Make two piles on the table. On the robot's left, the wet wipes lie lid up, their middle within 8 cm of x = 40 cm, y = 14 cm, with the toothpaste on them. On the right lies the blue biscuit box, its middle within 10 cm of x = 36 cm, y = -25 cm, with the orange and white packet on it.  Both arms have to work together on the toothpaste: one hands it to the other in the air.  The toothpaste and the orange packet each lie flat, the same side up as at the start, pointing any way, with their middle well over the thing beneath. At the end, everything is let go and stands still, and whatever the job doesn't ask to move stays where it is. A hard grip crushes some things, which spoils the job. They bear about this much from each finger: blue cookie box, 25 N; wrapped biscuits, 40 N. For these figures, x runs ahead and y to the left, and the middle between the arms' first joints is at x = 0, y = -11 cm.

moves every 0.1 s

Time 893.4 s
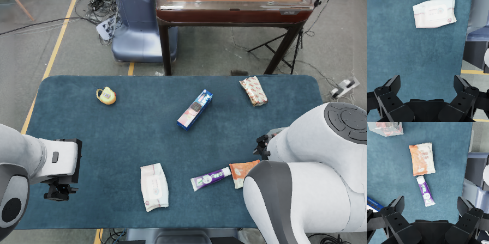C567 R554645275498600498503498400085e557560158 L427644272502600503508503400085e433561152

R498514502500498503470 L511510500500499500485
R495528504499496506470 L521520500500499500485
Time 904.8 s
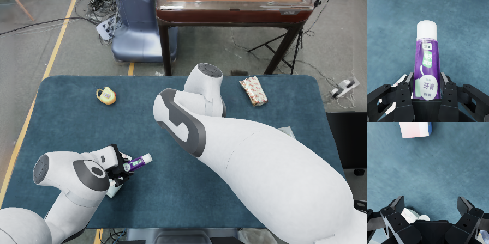C567 R493685315472594479576508435085e540564231 L447697285538591517541500409040e435554201

R513510529505481498500 L469504495
R512509529505481498500 L469504494
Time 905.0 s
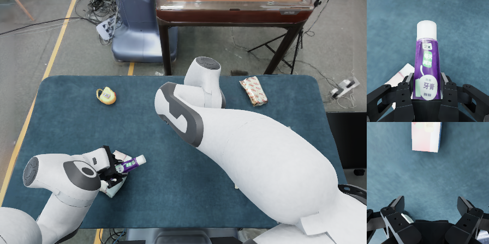C567 R496687321476595479584510447085e539567235 L441698284538591517541501409040e434554202

R513508528505481499500 L469506494
R513509529504482499500 L470507494
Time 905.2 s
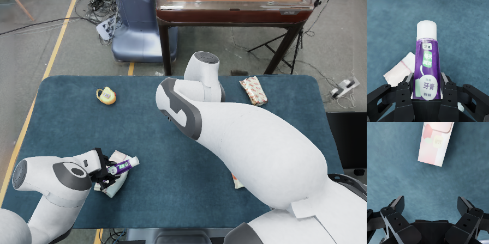C567 R498688327479596479591511460085e539570239 L434699282538591518541501409040e432554202

R513509530504482499500 L472512495
R512509529504481498500 L474515496
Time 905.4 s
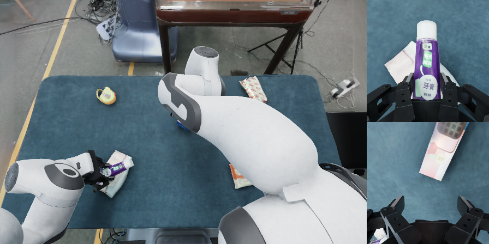C567 R501690333483596480596511473085e538573243 L429701281538591517541500409040e430554204

R512509529505481499500 L482518498
R512509529505481499500 L487518500
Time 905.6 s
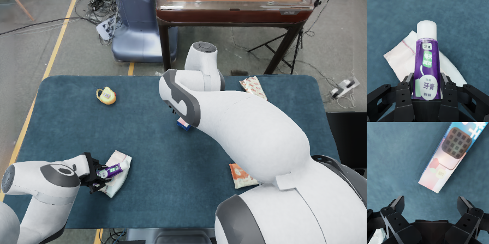C567 R504692339486597481599512488085e538576247 L425705280538591517540500408040e428555208

R512509529505482499500 L495516501
R512509529504482498500 L498513501
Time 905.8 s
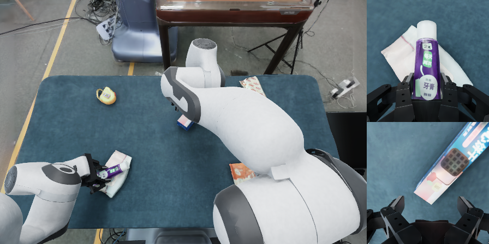C567 R506693345489598484599511502085e538580251 L424708280538591517540500408040e426556212

R512509529504481499500 L499506501500500500522
R512509529504481499500 L499502501500500500522
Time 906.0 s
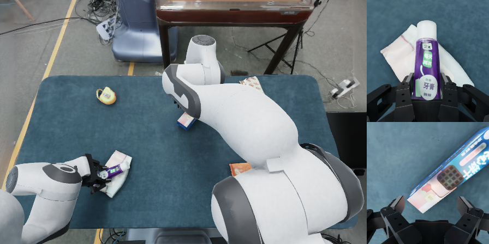C567 R509695351492599485598510516085e538584254 L424709280538591517540500409044e426557213

R512509529505482499500 L499501501500500500522
R512509529505481498500 L499501500500500500515
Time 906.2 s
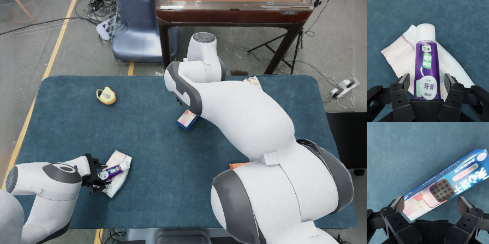C567 R511697357495599488595508530085e539587257 L424709281538591517540500409059e426557213

R511509530505481499500 L496492498500500500506
R512510530505482499500 L492483496
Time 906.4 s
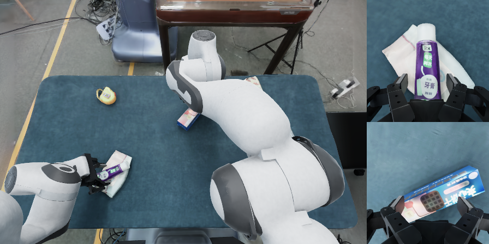C567 R514698363497600491590506544085e540591260 L423707280538591517540501409062e426556211

R507506518503490500500 L494485496
R505505515502491499500 L495488495
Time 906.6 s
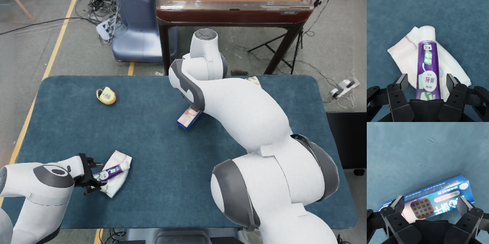C567 R515700367498600493586505550085e540594262 L422704280538591518540501409062e428555206

R505504516502488499500 L496491496
R508507519503488499500 L494486497
